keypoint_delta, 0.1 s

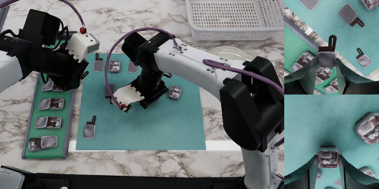R 33 674 290, -16 97 -17, -69 1 72, 38. L -194 595 305, 34 88 32, 70 -1 -72, 34. Camera 704, 1 92 40, 100 -1 0

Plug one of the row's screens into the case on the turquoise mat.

R498506497494498503508500488 L500500500492500508508500492
